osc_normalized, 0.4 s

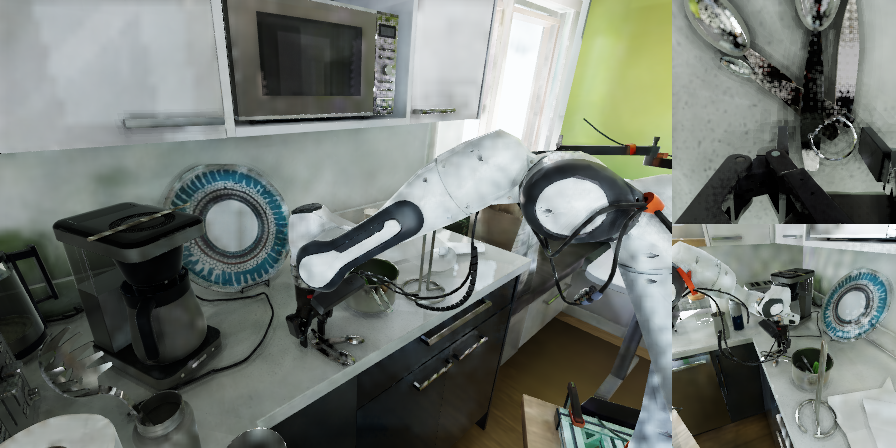R 660 -58 12, -1 1 -100, 29 96 0, 56. Camera 320 515 574, 40 -84 -36, -90 -43 0

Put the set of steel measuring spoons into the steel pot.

[-0.001, 0.000, -0.005, 0.000, 0.000, 0.000, -0.29]
